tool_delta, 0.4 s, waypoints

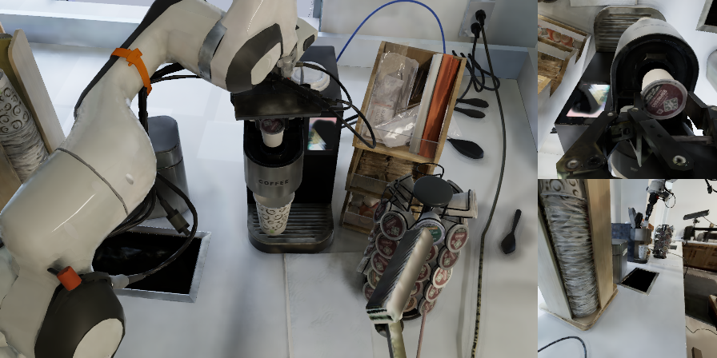R 6 678 747, 4 97 23, -100 5 -3, 49. Camera 1039, 0 75 67, 100 0 0

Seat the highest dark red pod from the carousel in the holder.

R499498502499500503460
